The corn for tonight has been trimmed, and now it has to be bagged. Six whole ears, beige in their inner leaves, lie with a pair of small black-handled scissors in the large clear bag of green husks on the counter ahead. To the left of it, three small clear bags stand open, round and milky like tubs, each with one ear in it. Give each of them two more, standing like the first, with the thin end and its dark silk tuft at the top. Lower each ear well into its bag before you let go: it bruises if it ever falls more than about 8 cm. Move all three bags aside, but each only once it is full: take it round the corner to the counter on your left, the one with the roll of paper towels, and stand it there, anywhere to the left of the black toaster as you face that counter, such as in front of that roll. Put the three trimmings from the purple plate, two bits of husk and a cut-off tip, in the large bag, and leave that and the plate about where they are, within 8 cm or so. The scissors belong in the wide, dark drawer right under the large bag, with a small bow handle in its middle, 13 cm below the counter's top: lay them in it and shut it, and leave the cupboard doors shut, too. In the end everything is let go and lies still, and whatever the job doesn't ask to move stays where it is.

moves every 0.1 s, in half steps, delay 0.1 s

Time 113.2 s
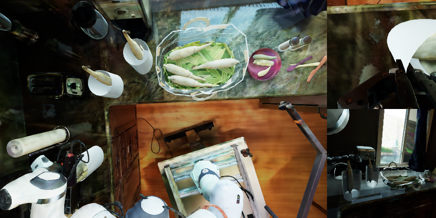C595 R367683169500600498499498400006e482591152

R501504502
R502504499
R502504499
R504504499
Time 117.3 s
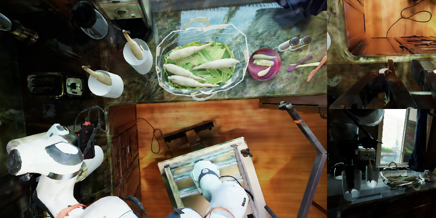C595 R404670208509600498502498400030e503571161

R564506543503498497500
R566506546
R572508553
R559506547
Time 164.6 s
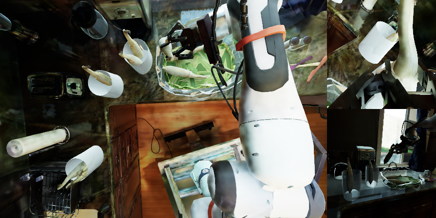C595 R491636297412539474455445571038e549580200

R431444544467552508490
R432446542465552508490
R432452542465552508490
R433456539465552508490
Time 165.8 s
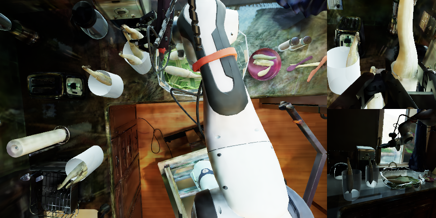C595 R460629311407534511509491599038e538571190

R487476517488526507490
R484476514489524506490
R483476512489522506490
R486476514489522506490
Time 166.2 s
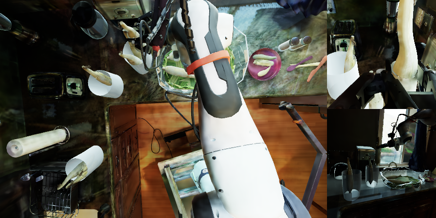C595 R458629312407534516516497599038e537571190

R488476513491522505490
R494474513493520505490
R499474509496516506490
R503472509498514505490
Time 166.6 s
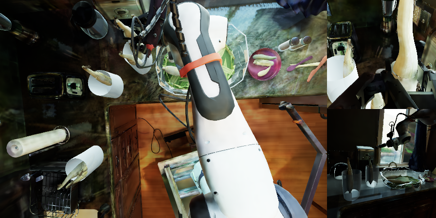C595 R455630313408535519520501598038e536571189

R507474508499512504490
R507474508499512504490
R507474508499512504490
R506476504499510504490
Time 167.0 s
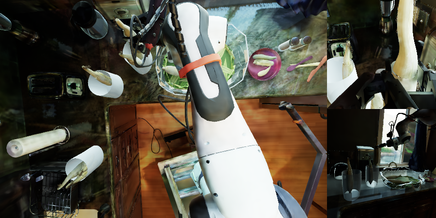C595 R455629314408534521522501597038e536570189

R504484501499506504490
R504492501
hold
R503504503
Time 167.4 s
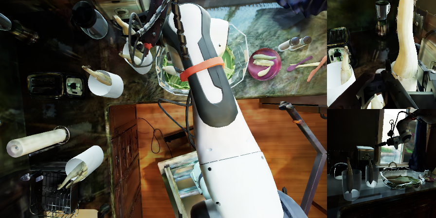C595 R455626314409533524526502597038e536569187

R501504504
hold
R497500503
R497500503
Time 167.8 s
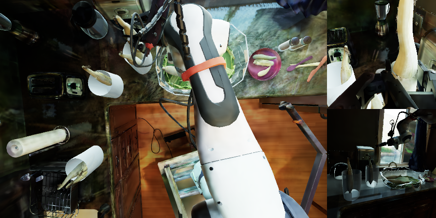C595 R456626314409533524526503597038e537569187

R497500503
R497500503
R499500503
R499500504
R499500504
R499528504
R501556502503500501490
R501584502501500504490
R504602499
R504596499499500504490
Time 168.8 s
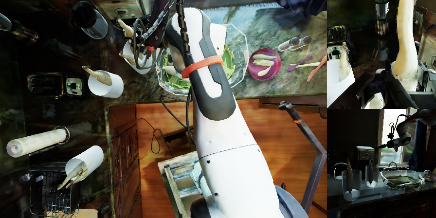C595 R456631314408532524526502597038e536570188

R505594496
R505590496502498506490
R502580493502498506490
R502584493500498506490
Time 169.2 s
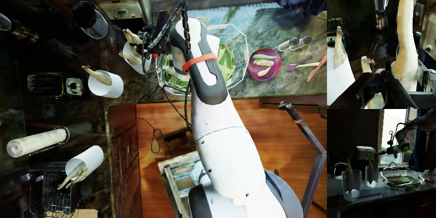C595 R456648315408530525527502596038e536575194

R501582491500496506490
R500576489500496506490
R501552491500496506490
R501542491500496506490
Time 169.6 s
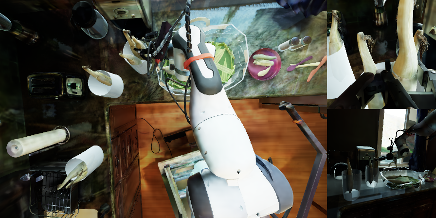C595 R457660314408529526527503596038e535580198

R500534494500496506490
R500530494502496506490
R498528494502496506490
R498524494502496506490
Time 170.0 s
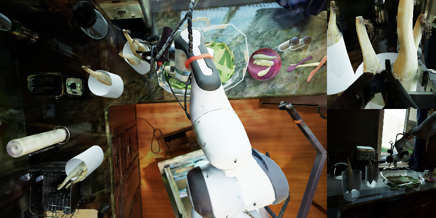C595 R458667314407528526527503596038e535582200

R496522495500496506490
R497518497499496504490
R497518497501496504490
R497516497501496504490
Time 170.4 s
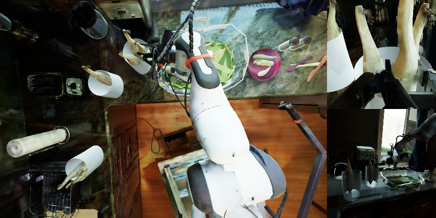C595 R458670314407527525527503596038e536584202

R497512497502496506490
R497506497500496506490
R497502499499496504490
hold
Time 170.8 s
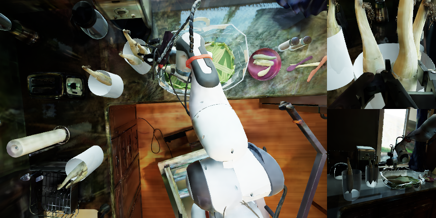C595 R458672313407526525527503596038e536585203

R495498498
R495498498
R497500497
hold
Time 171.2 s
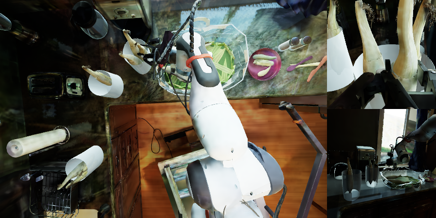C595 R457672313407525525527503596038e536585203

hold
hold
hold
hold
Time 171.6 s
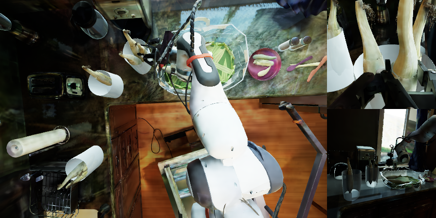C595 R457672314406524524526504597038e536586203

hold
R501502497500500500517
R501502497500500500517
R501500497500500500517
R501502497499500498510
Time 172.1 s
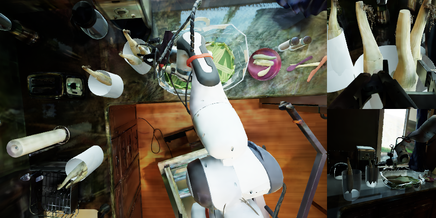C595 R457672314406524524525503597050e536586203

R501506497
R503506497
R501506497
R501506497
R501506497
R501506497
R501506497
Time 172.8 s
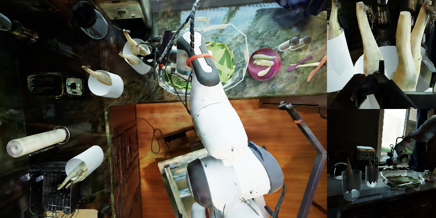C595 R457672313406524524525503597055e536586203

R529496492
R558486485
R560482485
R574470475502500499500
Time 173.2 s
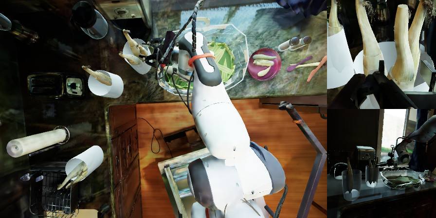C595 R459673313406525524525503597055e537586203

R581466464501498497500
R586460456
R567464461502496499500
R544468450505490483500
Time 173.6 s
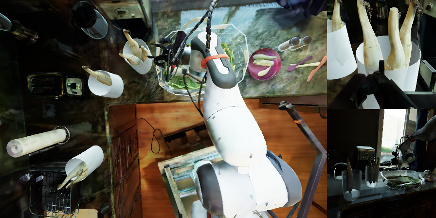C595 R472670311407527524526503597055e541581200

R523476441506486470500
R501480434508482459500
R491482435508482452500
R486486437509484450500
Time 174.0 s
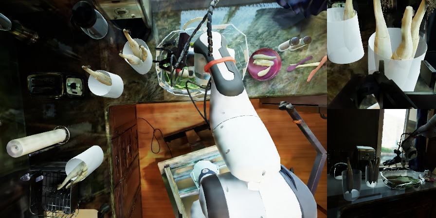C595 R477669305409536518519498598055e543576196

R486488437509484448500
R488492438509484448500
R491494439509484450500
R494494443509484450500
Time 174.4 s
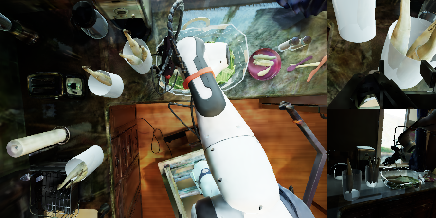C595 R474668297420559511507491599055e539569188

R494494443508484450500
R492494450508484450500
R490494455510484452500
R487494464510484452500
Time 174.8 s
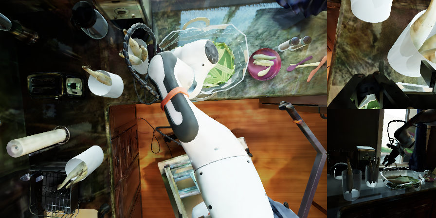C595 R472668289437578506493487599055e536565181

R485494469510484452500
R482494481510484452500
R478494491511484454500
R474492505509484454500
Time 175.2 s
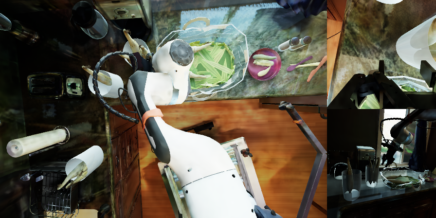C595 R469669284459591504479486597055e532563177

R473494514508484459500
R478498516503488467500
R482504521501490472500
R487506522499492475500
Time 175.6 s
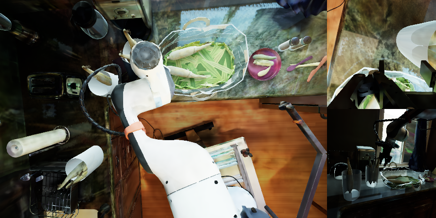C595 R465667283481598508468486594055e527565176

R487504522500492477500
R484502521500492477500
R482502519498492477500
R486502514498494484500
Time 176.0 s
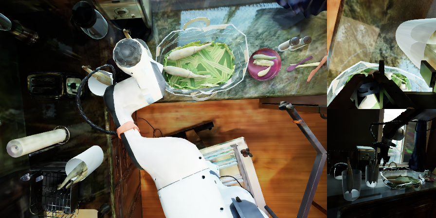C595 R464667286491599509463489592055e523567178

R490502512498498488500
R495502508497498492500
R498500505496500495500
hold
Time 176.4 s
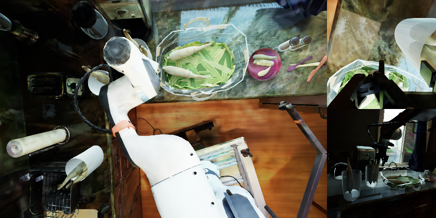C595 R462668287495599509461490591055e521569180

hold
R496500499
R496500499
R496502499
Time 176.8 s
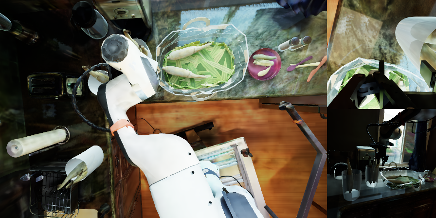C595 R463667287497600508461492592055e520570180

hold
hold
hold
hold
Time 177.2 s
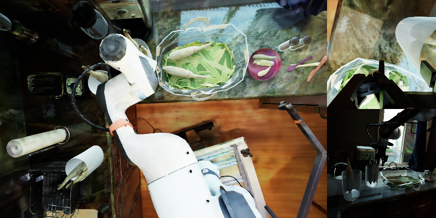C595 R462668288498600508461492592055e519570181

hold
hold
hold
hold
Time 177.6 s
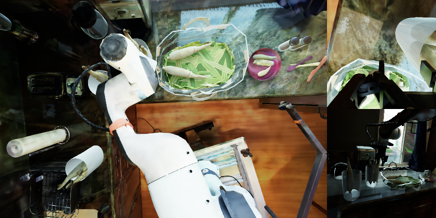C595 R462668288497600507461492592055e519571181

R489502523500498500480
R479506548500498500480
R471522568500498500484
R470538577500498500494
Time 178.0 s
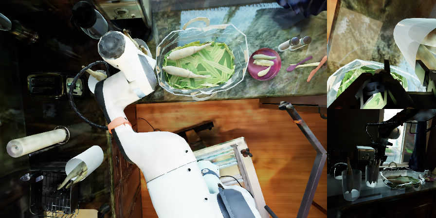C595 R460667290497600508461492592038e518572182

R479540565
R487548545
R492546526
R497542514
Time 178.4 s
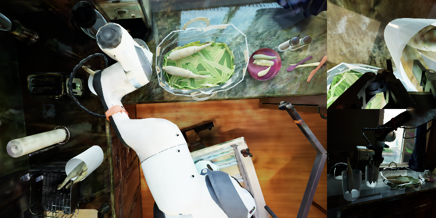C595 R458672296497600508462492592035e515579188

R500528511
R500522513
R498520513
R498522513505498502500
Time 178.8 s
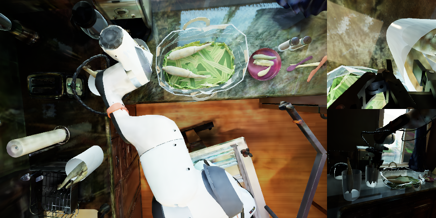C595 R458677296499600506461494592035e513582189

R499524515505498502500
R498526513505498502500
R500528513506498504500
R500524511506498504500
